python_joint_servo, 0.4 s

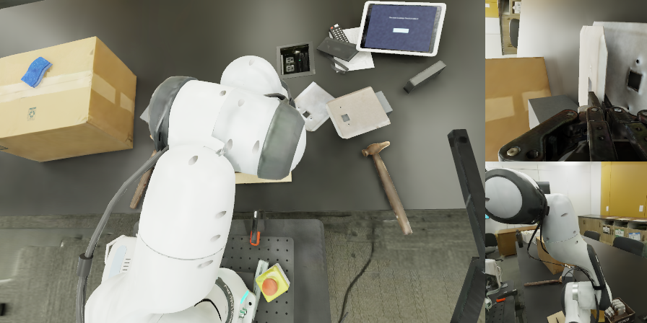R joints -23 59 9 -112 104 121 95, 578 64 77, 54 76 -37, -20 -31 -93, 6. Camera 147 -203 954, 28 20 -94, 3 -98 -20
arm.servo_j([-0.395, 1.027, 0.153, -1.956, 1.821, 2.105, 1.661])
arm.gripper.move(0.006)

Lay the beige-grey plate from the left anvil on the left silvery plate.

arm.servo_j([-0.368, 1.029, 0.158, -1.936, 1.849, 2.160, 1.702])
arm.gripper.move(0.000)
